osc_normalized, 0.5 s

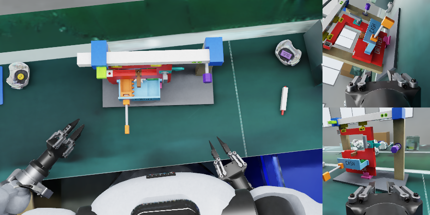R 189 -174 138, 91 35 -23, 35 -94 -6, 26. L 296 242 78, 70 -70 -15, -39 -20 -90, 37. Camera 120 -3 1273, 17 -2 -99, -11 -99 0

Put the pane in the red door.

[0.000, 0.000, 0.000, 0.000, 0.000, 0.000, 0.40, 0.155, 0.519, -0.046, -0.104, 0.475, 0.688, 0.17]
